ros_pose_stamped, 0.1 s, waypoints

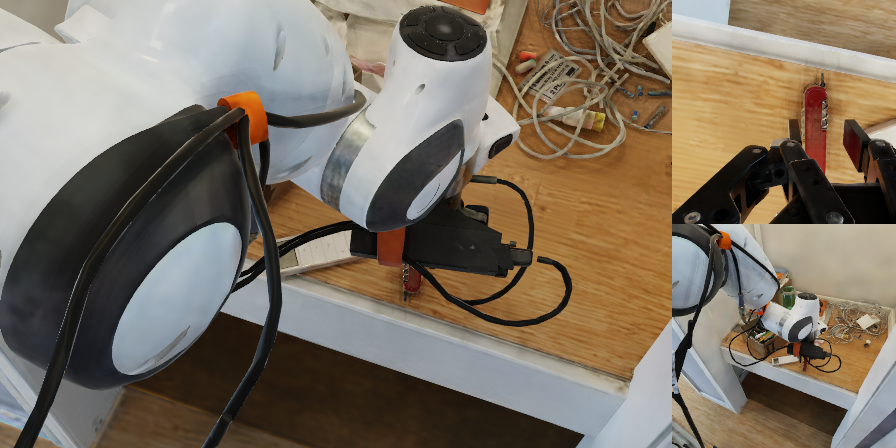R 559 -144 49, -2 -2 -100, -27 96 -1, 37. Camera 85 -266 930, 46 21 -86, 41 -91 0
pose: {position: {x: 0.5586, y: -0.1445, z: 0.0488}, orientation: {x: 0.138, y: -0.990, z: 0.007, w: 0.009}}
gripper: {position: 0.0372}

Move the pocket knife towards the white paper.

pose: {position: {x: 0.5677, y: -0.1458, z: 0.0462}, orientation: {x: 0.146, y: -0.989, z: 0.000, w: 0.002}}
gripper: {position: 0.0367}
